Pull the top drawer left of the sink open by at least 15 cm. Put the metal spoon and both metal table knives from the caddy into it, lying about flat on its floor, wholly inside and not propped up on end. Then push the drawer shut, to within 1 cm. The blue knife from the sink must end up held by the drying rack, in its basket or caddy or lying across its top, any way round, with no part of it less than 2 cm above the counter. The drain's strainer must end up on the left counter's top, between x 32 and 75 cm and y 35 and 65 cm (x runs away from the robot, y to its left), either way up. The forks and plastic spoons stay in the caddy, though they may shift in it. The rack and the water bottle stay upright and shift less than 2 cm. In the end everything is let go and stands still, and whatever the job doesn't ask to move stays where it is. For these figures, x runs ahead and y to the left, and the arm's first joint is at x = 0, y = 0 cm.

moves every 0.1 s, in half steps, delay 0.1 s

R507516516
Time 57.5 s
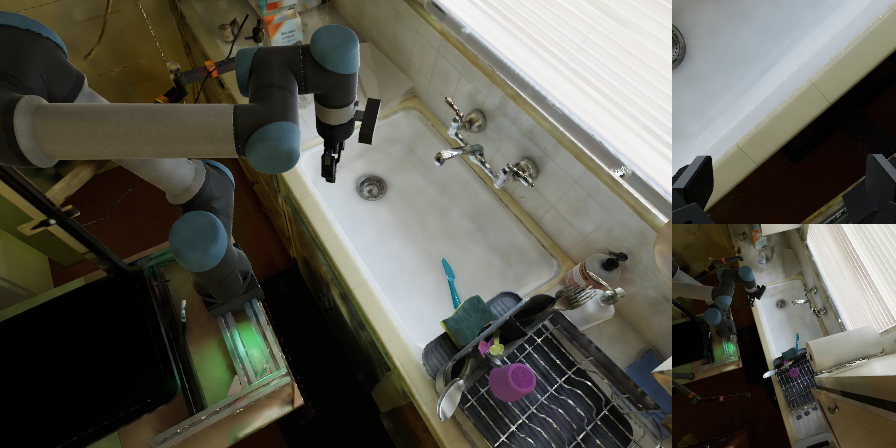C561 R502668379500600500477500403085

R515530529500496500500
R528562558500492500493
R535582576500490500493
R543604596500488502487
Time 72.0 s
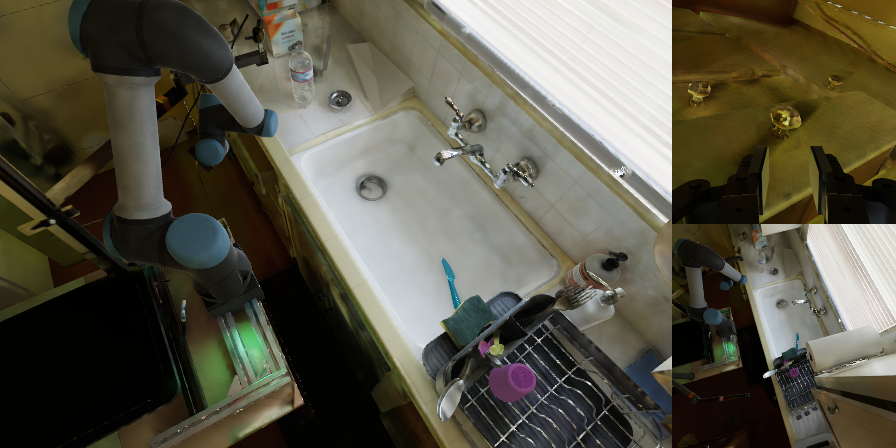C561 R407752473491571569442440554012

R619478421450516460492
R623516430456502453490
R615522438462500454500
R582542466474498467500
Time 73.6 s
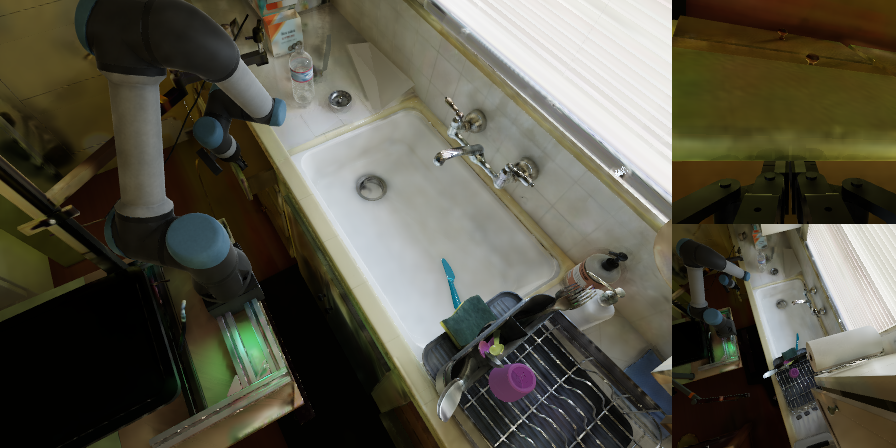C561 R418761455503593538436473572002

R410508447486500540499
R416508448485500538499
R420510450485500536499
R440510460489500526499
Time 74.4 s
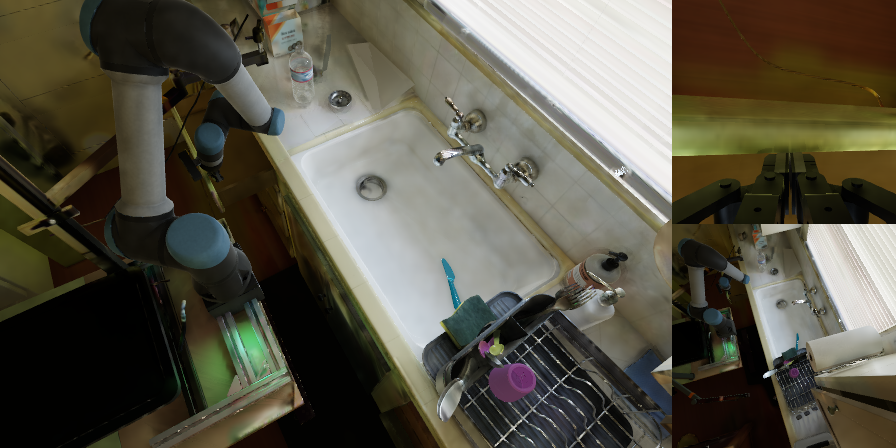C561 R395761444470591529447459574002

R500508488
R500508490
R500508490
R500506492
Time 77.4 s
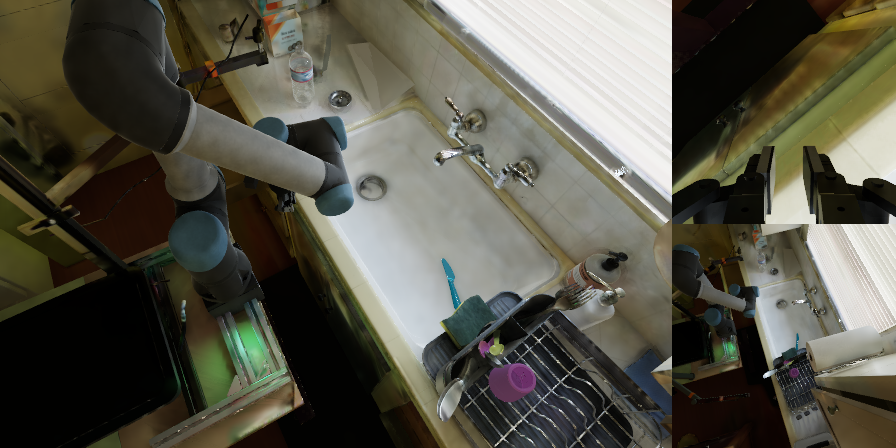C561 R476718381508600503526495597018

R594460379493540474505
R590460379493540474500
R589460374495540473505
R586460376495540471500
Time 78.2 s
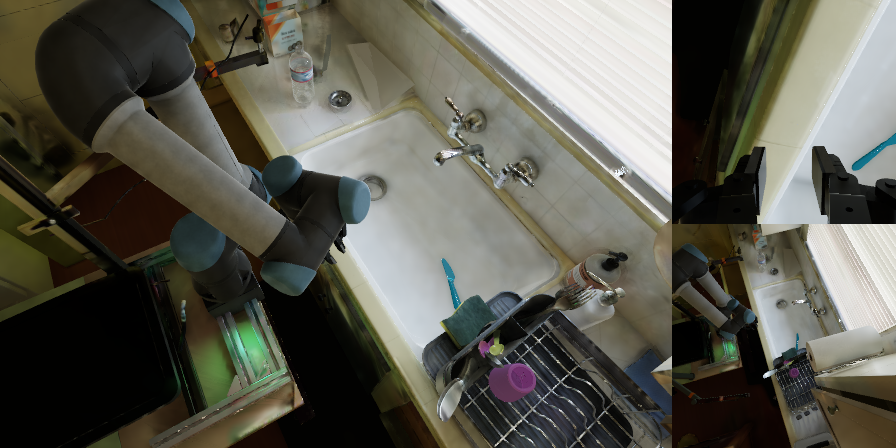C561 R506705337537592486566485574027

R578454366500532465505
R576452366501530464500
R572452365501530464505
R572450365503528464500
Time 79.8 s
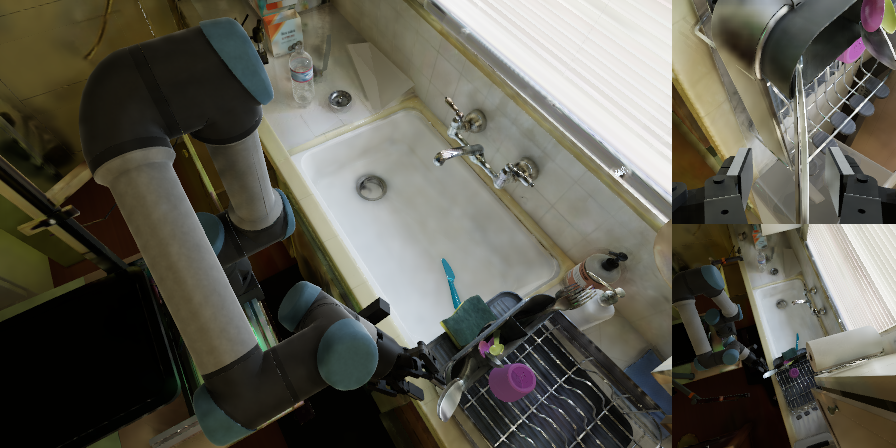C561 R544681266576555465565431531042

R500494498
R502494498
R500496498
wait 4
R514506499
R529514497
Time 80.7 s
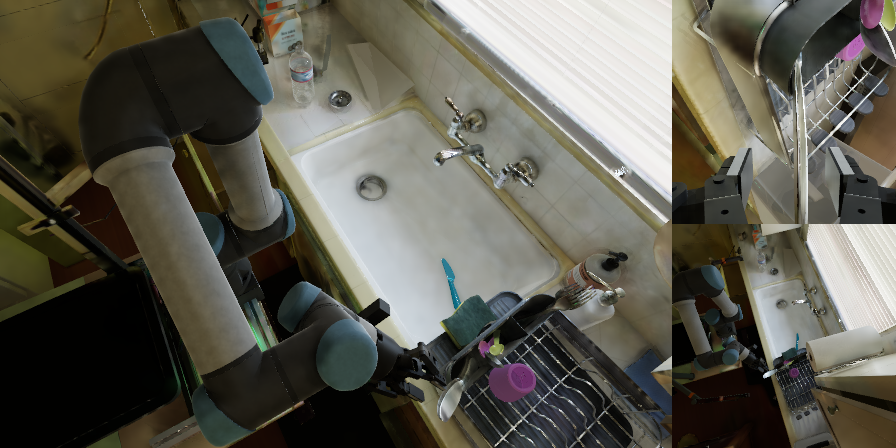C561 R544681265576554464565431532042

R548526495502498500493
R554532492502498500493
R553534488500498500490
R545532486
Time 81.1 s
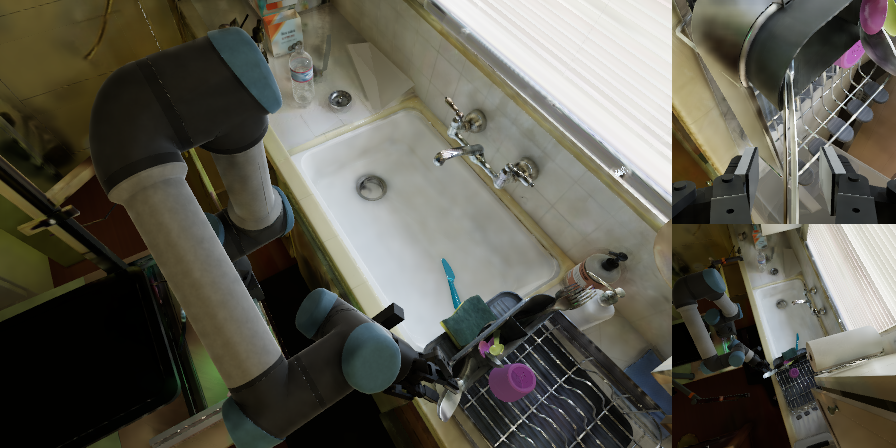C561 R553686264576554465564430532035

R533526486500500500495
R529522487
R516514491502500500468
R509508496500500500470
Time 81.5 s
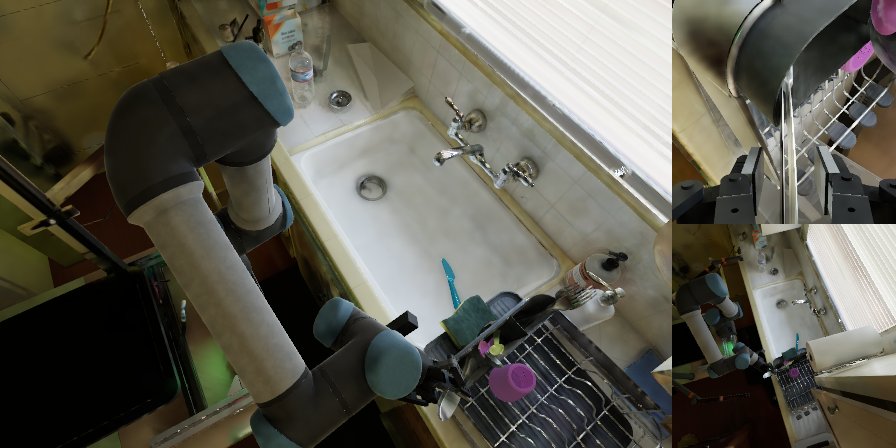C561 R558689262577554465564430532030

R502504500500500502470
R500504500500500502485
R500504500502500500492
R500504500502500500492
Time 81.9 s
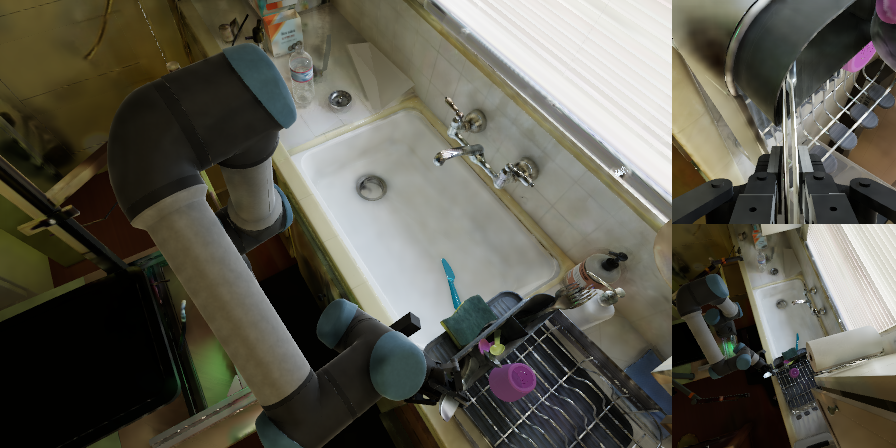C561 R558690262576555465564431532008

R500502500500500500492
hold
hold
hold
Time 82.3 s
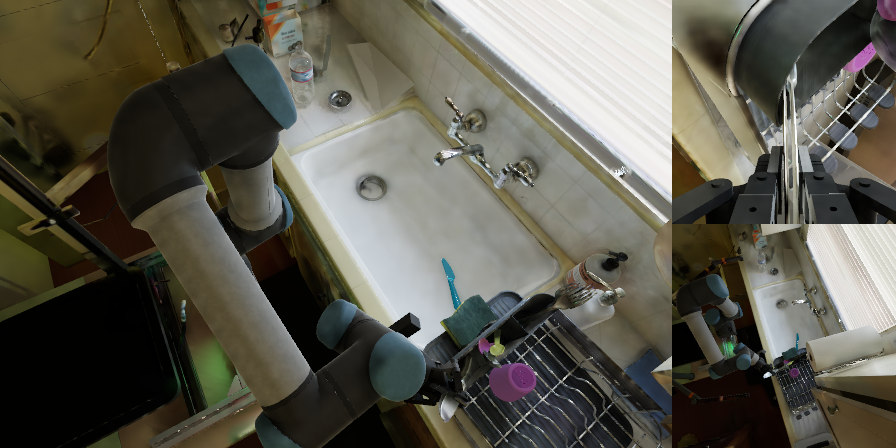C561 R558690261576554465564431532008

hold
R491482496
R481464492
R470436486
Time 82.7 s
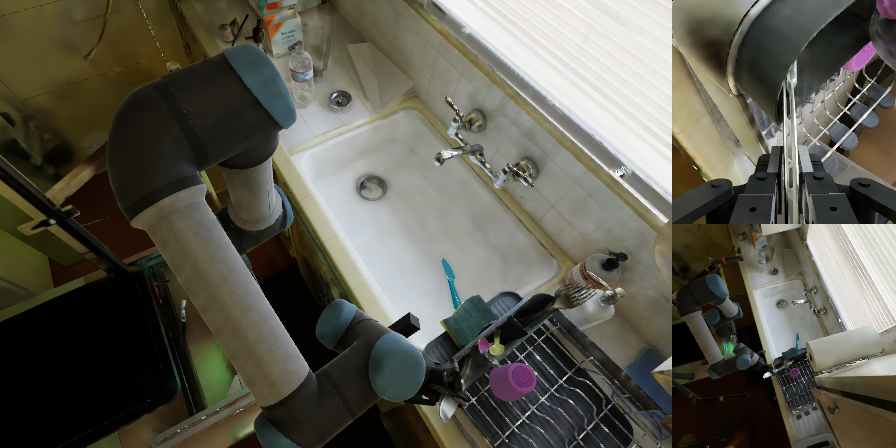C561 R557688261576555465564431532008

R466422484
R463412481
R461412480
R461412480
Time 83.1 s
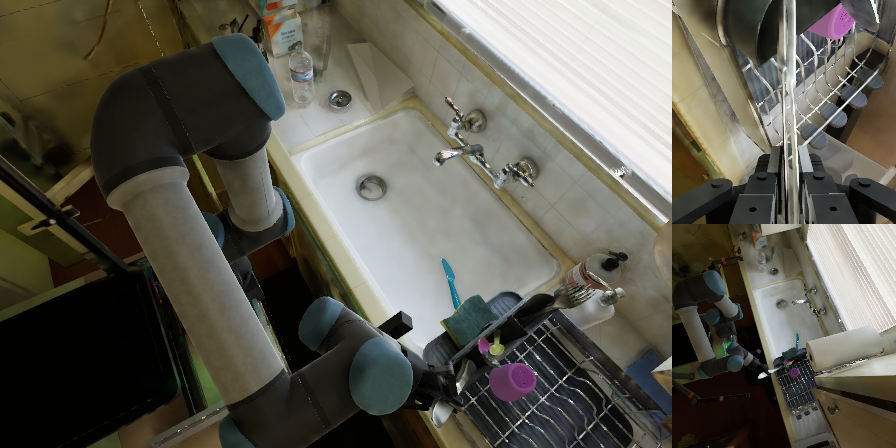C561 R551674258576555466565431532008

R461410482
R454438520503498507493
R443466556508496512493
R434508602512494521493
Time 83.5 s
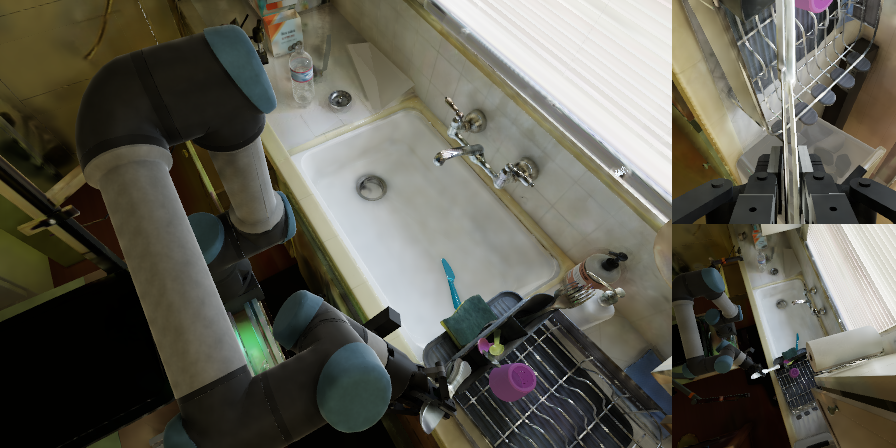C561 R542664261574559468567432531008

R433530618514496523493
R433544632513496527493
R433546630513496527493
R433544632513496527493
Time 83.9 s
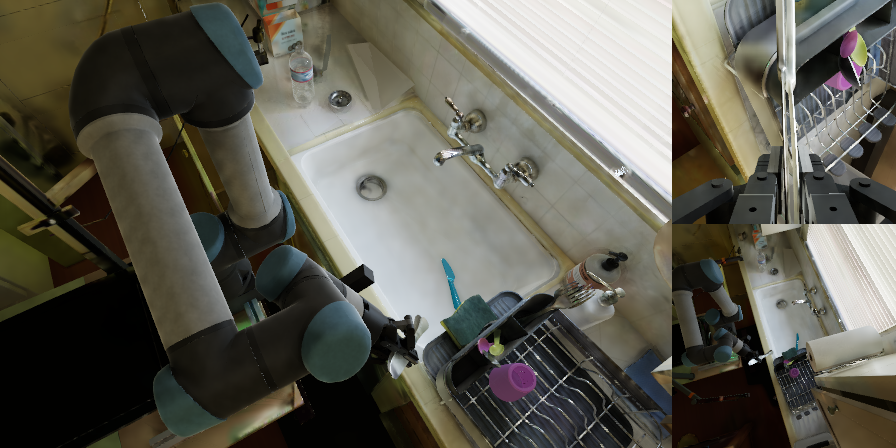C561 R530670282565572475576441527008

R433546632513496527493
R434546632513494527493
R434548632514494525493
R436548633516494525493
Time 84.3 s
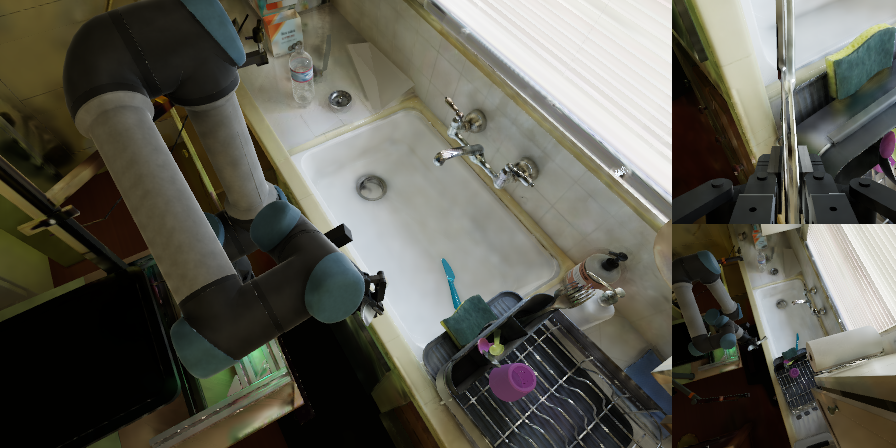C561 R518679306552584484584452525008

R436546633516494523493
R436546633518490524493
R436546635518490522493
R436546635518490522493
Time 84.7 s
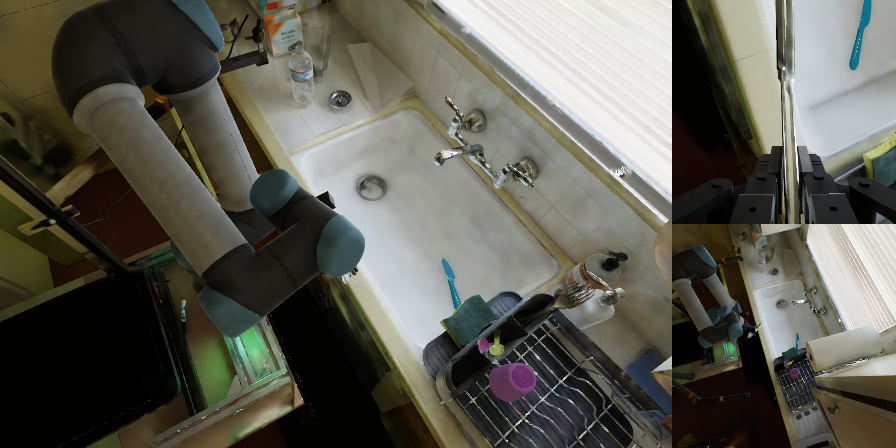C561 R507688330539592496589463525008

R434544634519490520493
R432544634519488520493
R432542634521488520493
R431542631521488520493
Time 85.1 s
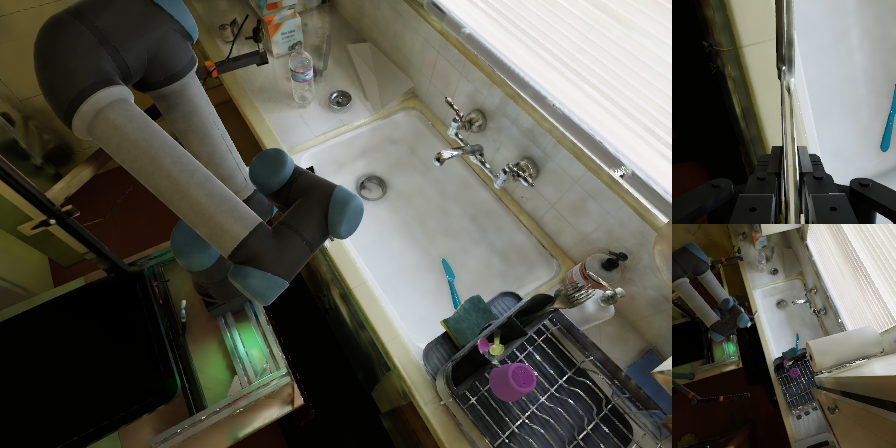C561 R495696354527596510592471527008

R427540631521490520493
R423540630521490518493
R421538630521490518493
R417538627523490519493
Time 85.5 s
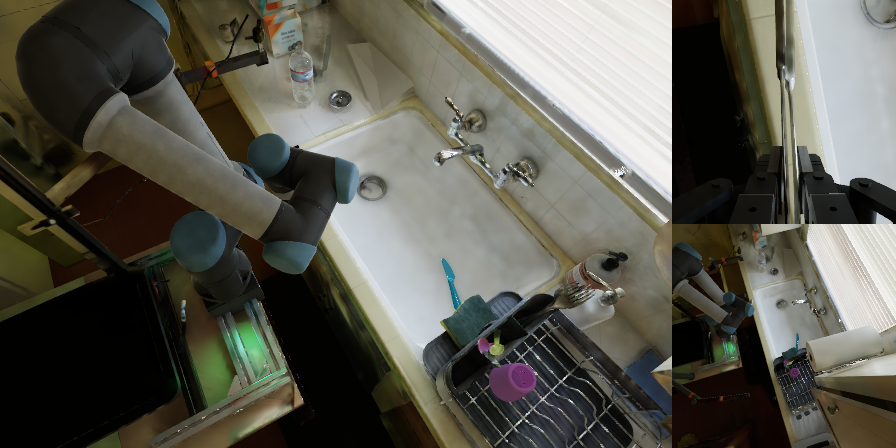C561 R481703377514596524593479530008

R415538627521490520493
R412538624520490522493
R408538621520490522493
R403538616520490522493
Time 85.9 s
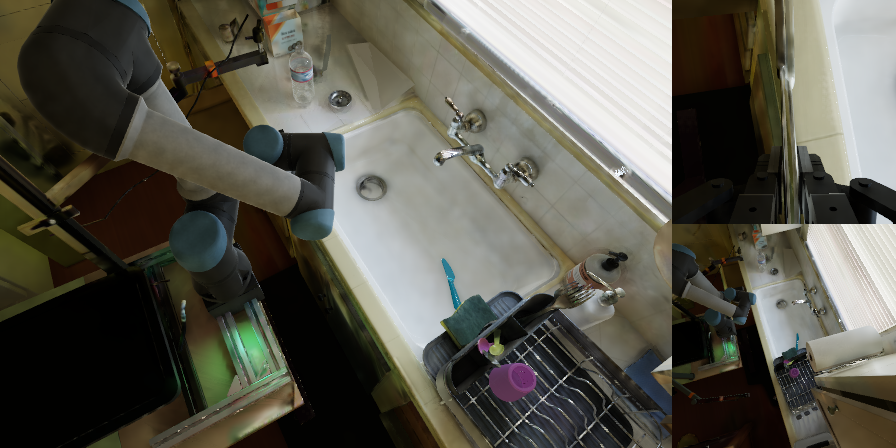C561 R466710399500593536593487533008

R401538614519492520493
R400540611517490519493
R398542609517492519493
R398546607517490519493
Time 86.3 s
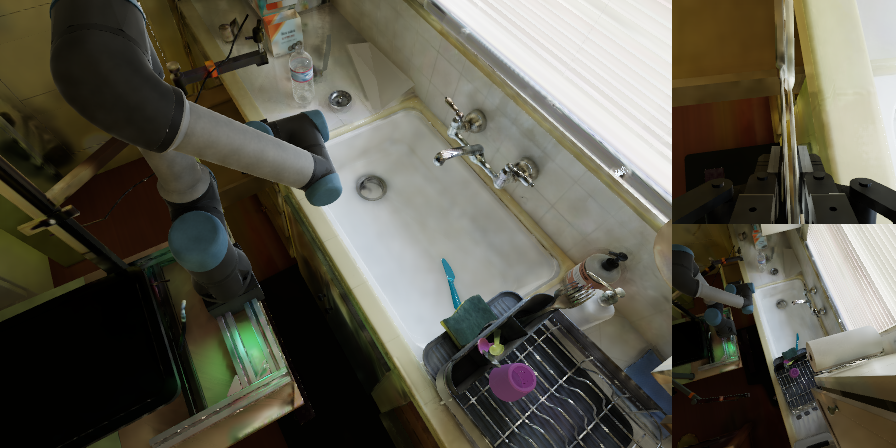C561 R448717419486588546592495538008

R397546605515490519493
R399550605513490517493
R399554605513490517493
R403560604514490515493
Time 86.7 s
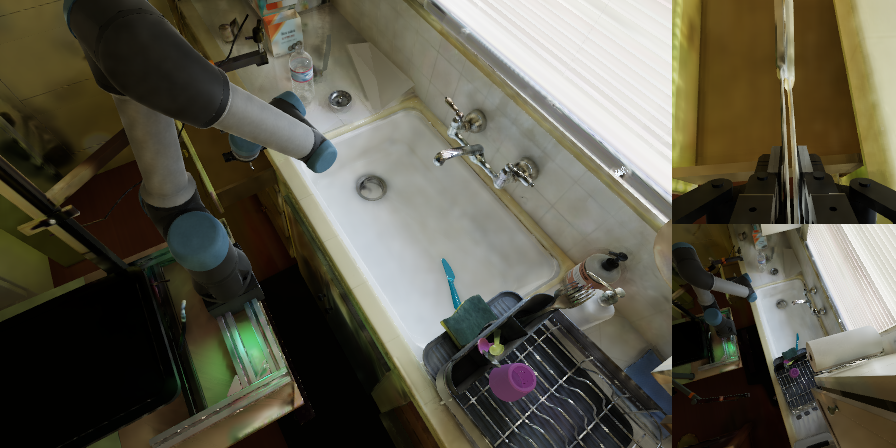C561 R432725435475582551591501542008

R405564604514490513493
R413572604511492508493
R418580603509494506493
R437596598506498501493
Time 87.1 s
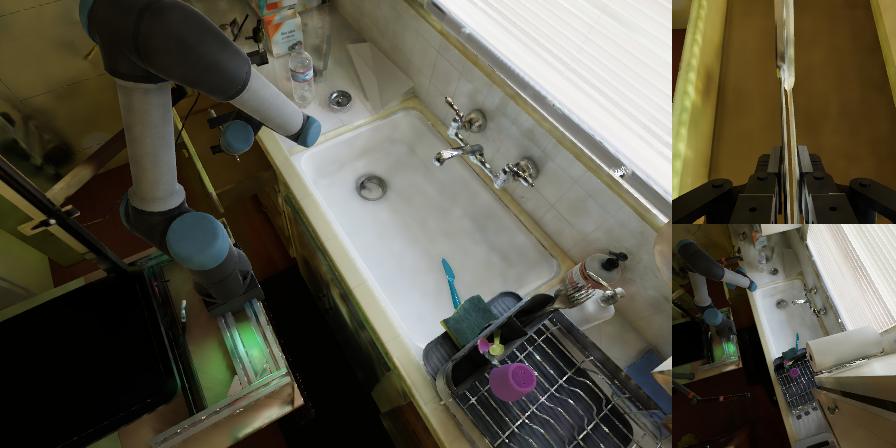C561 R414739456466576556588504548008

R448606594504500499493
R478622571498504491493
R494628552492506488493
R505616527492506490493
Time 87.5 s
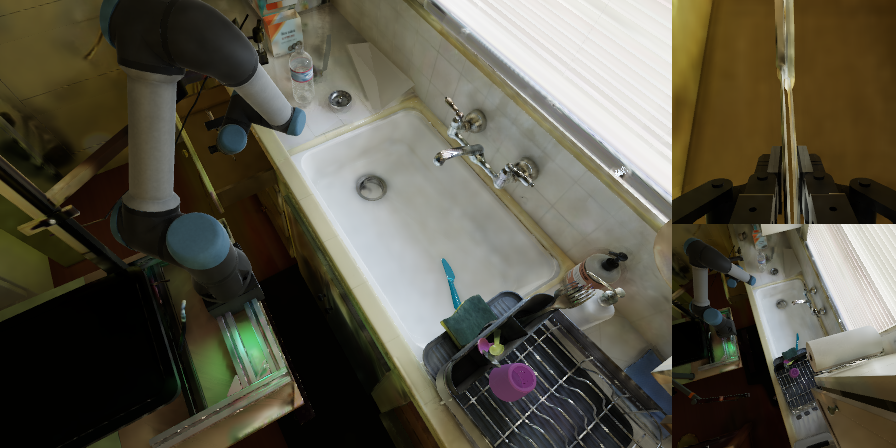C561 R408760469470577556589501546008

R500596520495502495493
R499562508
R499544506
R500520502502500500535
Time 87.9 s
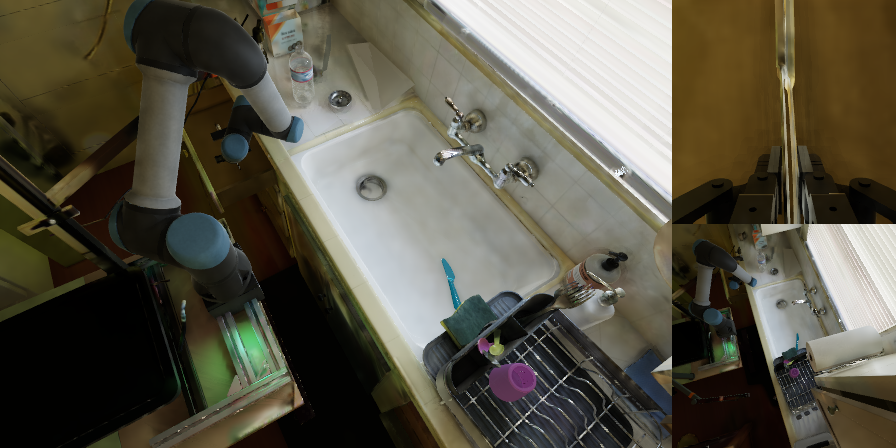C561 R408773472472579554589500545008

R499510504502500500535
R500500502502500500535
R500500502500500500525
R500500502500500500513
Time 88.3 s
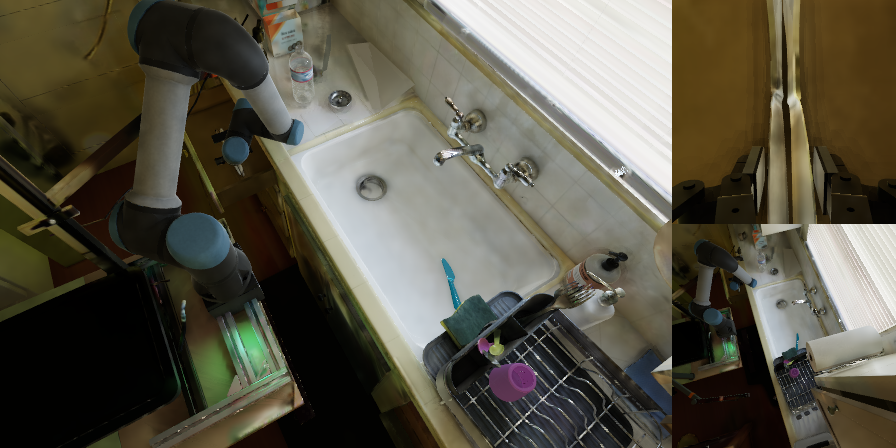C561 R408775472472579555589500545040

hold
hold
hold
R499480494
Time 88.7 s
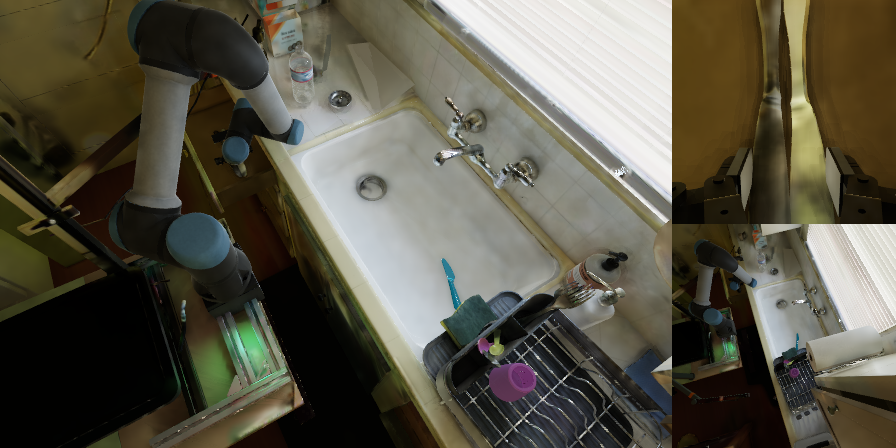C561 R408775472472579555589500545042

R500458488
R509422461496500497500
R519404441494502497500
R536398407489504492500
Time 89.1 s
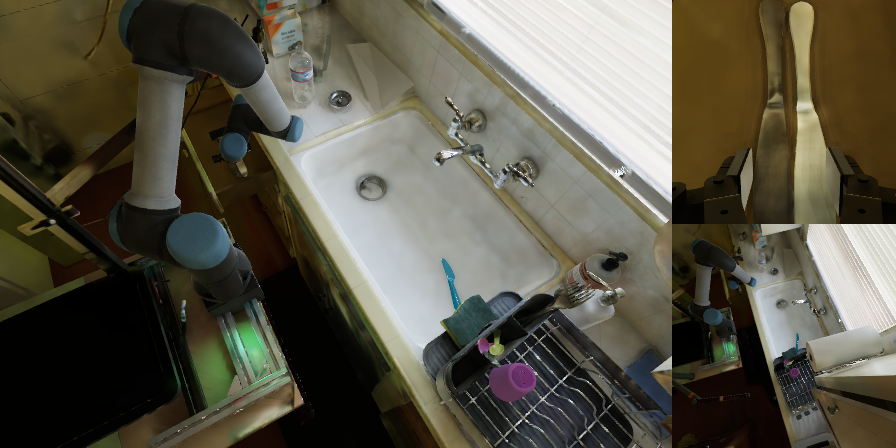C561 R409764466473580553589500545042

R549408391486504487500
R563418380483504483500
R569422381481506482500
R577426382481508482500
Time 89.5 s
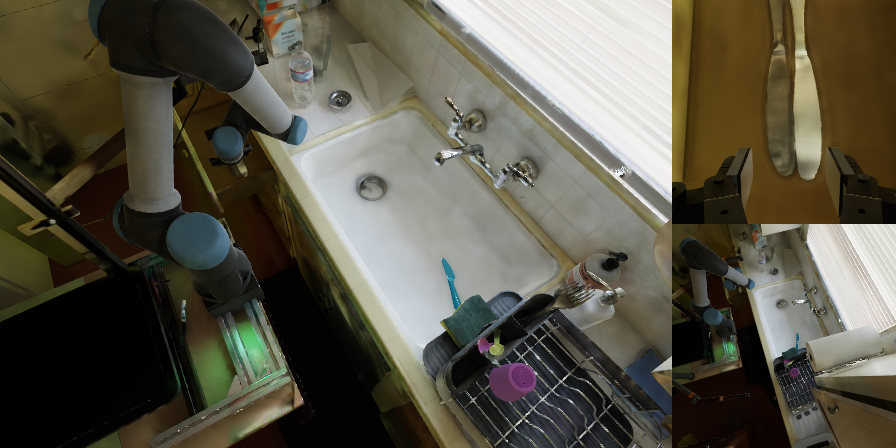C561 R419749446482587546590496543042

R581430383479506480500
R589434384479506480500
R591436385478506478500
R596438388480506478500
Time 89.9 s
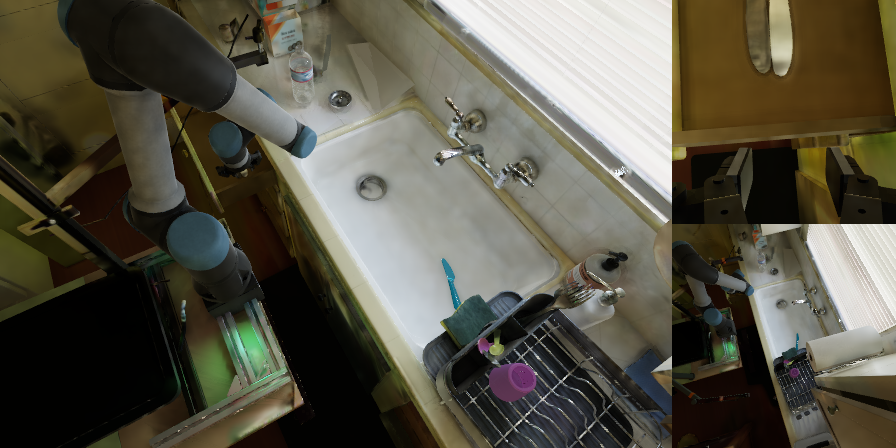C561 R434737425494594534591491540042

R598440388478504478500
R604444389480506478500
R604448389478506478500
R608450392480506478500
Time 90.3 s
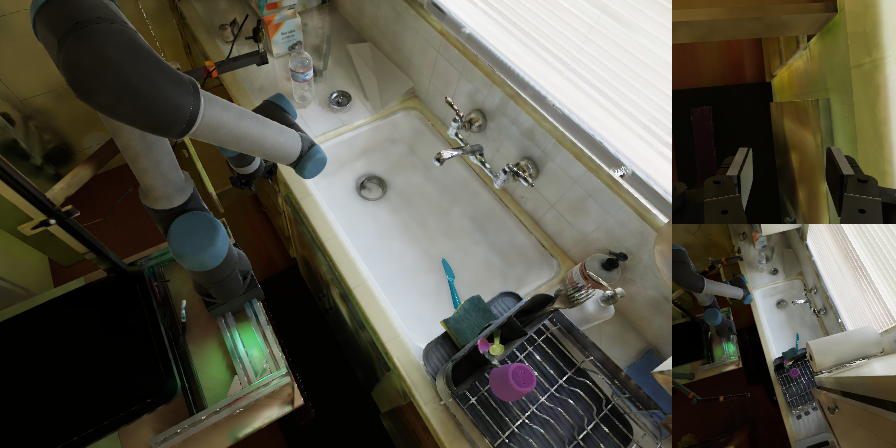C561 R452727405509597521591483539042

R608452392478504478500
R610454392480504478500
R608456390480504478500
R606458390481506480500
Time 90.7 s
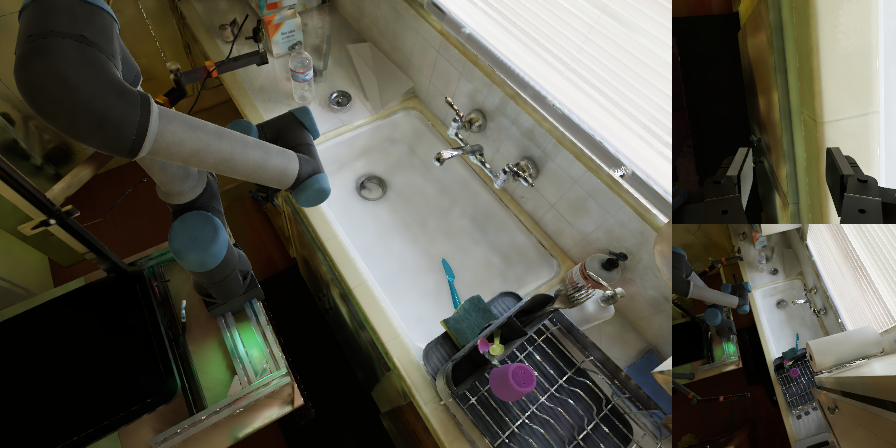C561 R472719386522597508589476539042

R607458388481506480500
R607460388481504480500
R607458386481502480500
R603460385481502480500
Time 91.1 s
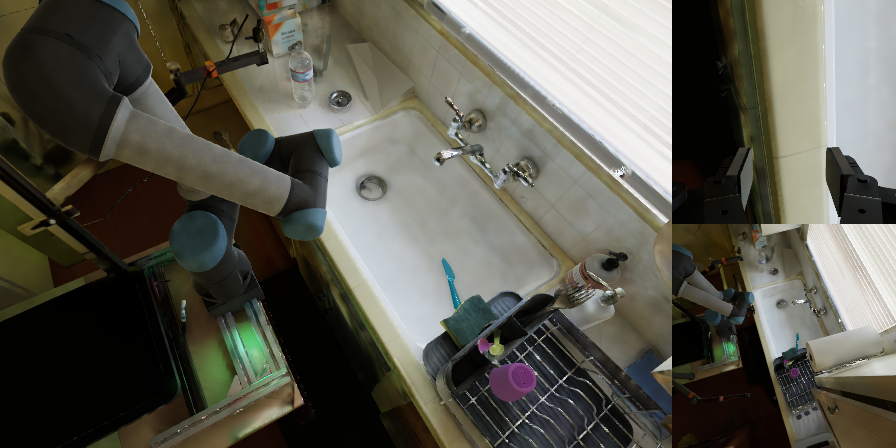C561 R491712366534594497587470540042

R601458383481502480500
R599460382483500481500
R600458380484498479500
R600458380484496479500
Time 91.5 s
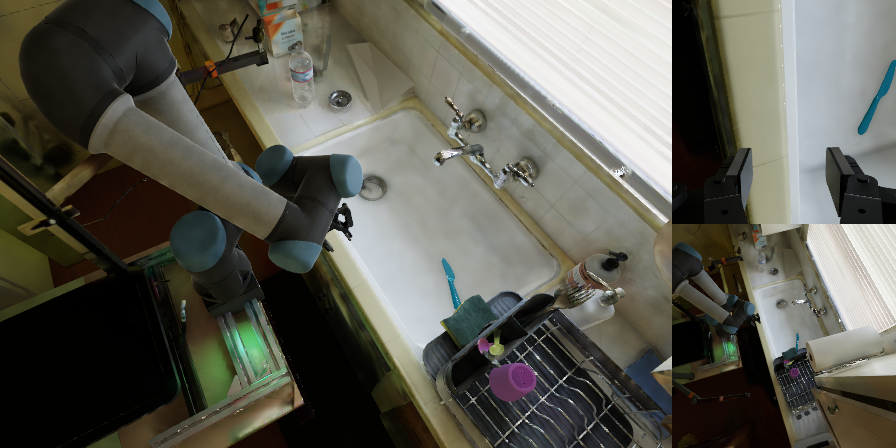C561 R509705345545588487583464543042

R598458380484494479500
R598456380486492479500
R598456380486492477500
R599456382486490477500
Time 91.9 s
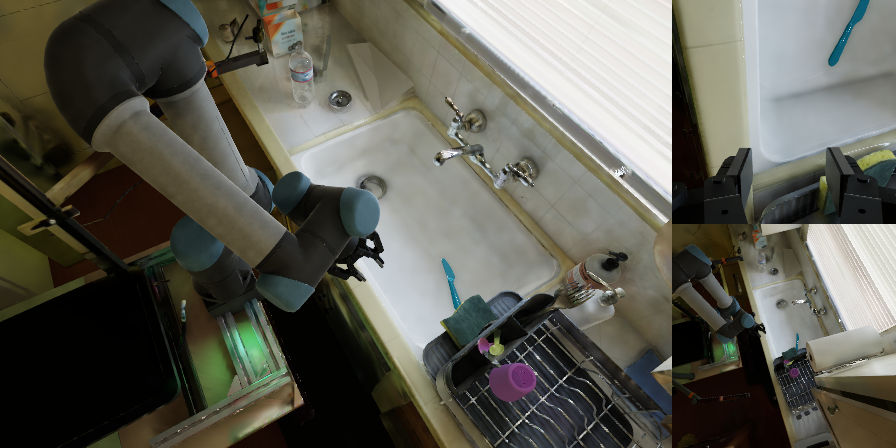C561 R527697324557580481575458550042

R599456384488490477500
R599456384488488475500
R601454387489486473500
R603456387489486473500
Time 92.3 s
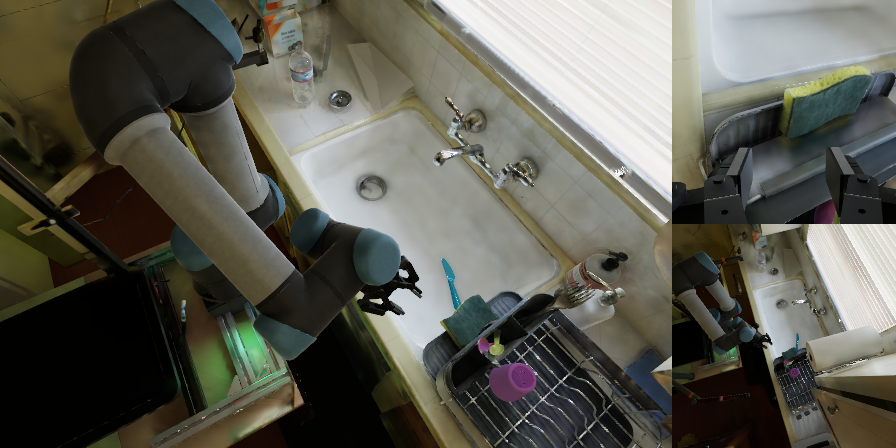C561 R542691306568570480566452557042

R604454389488486475500
R597458396490490478500
R588462402490490480500
R565472427492494486500
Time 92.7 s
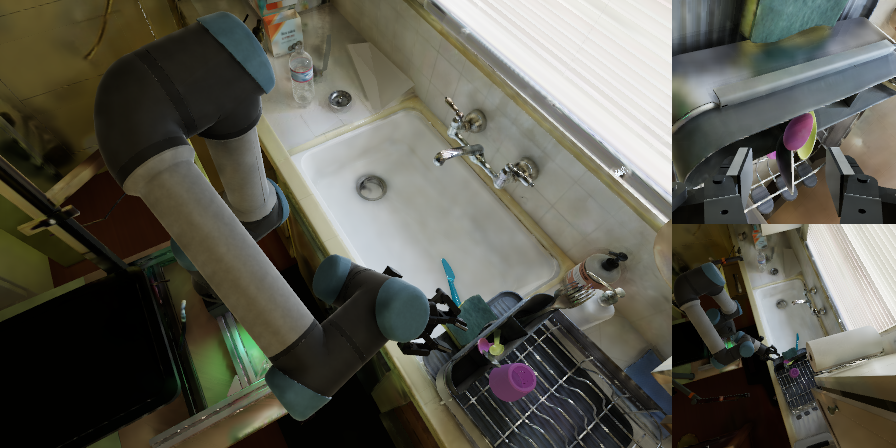C561 R562682285581556482552447566042

R545480445494496491500
R521490475
R508496487
hold
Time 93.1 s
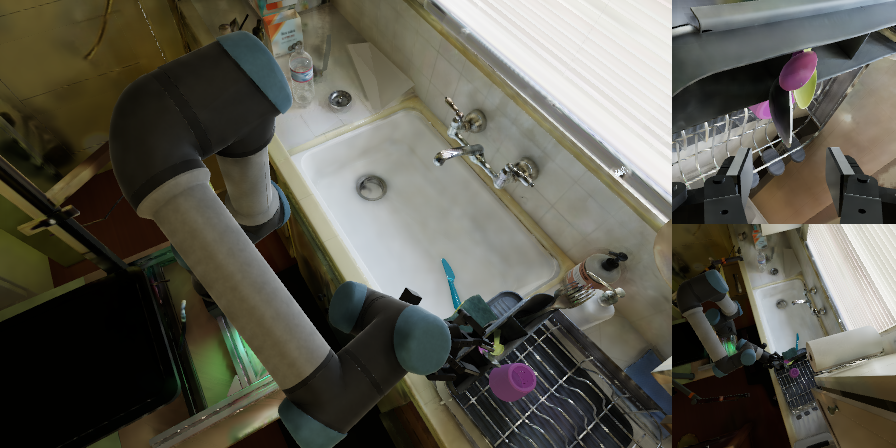C561 R568680278583553482549446569042

hold
R513508496500500500494
R524516492500500500494
R539526489500500500491
R541528487
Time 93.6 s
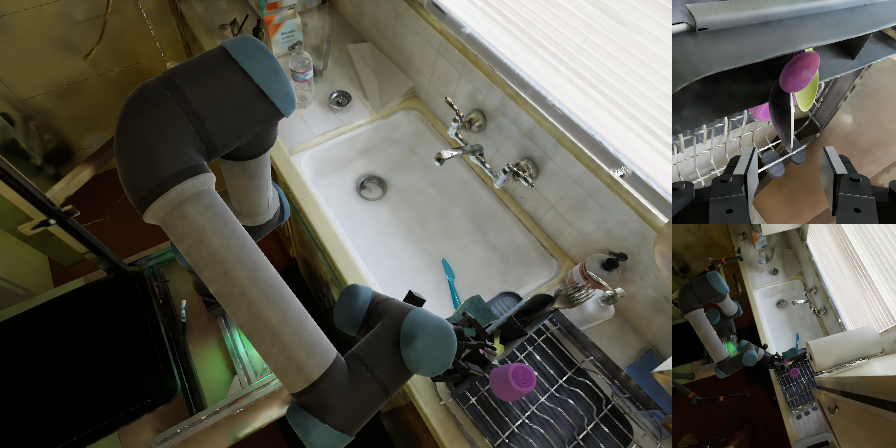C561 R571681277583553482549446569036

R541526489
R534522490
R528518493
R523516494
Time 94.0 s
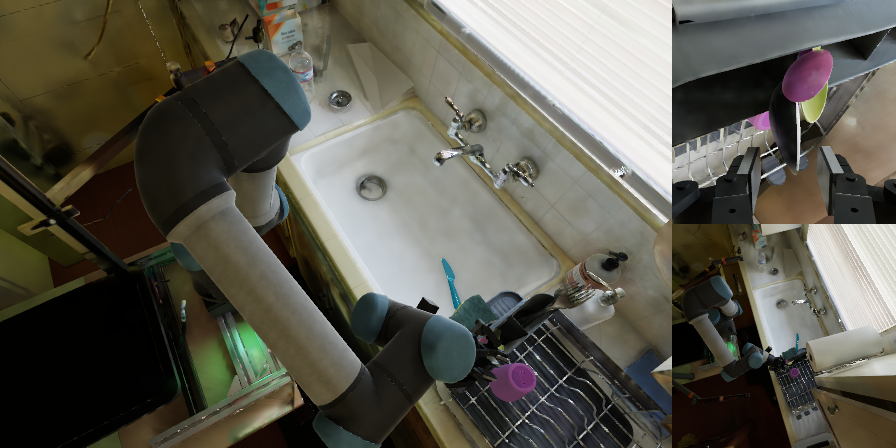C561 R577686275583553482549446569033

R514510499500500500467
R508504500500500500467
R502500500500500500467
R502500500500500500481
